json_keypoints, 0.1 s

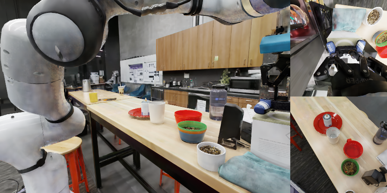R 330 -631 209, 23 -7 -97, 30 95 0, 64. Camera -183 -482 289, 85 51 -16, 51 -86 -4
{"arm": {"points": [302.9, -622.8, 325.6, 317.6, -671.1, 209.0, 342.7, -590.8, 209.2]}}

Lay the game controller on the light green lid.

{"arm": {"points": [305.9, -626.8, 323.2, 327.6, -656.7, 206.9, 340.7, -614.1, 206.9]}}
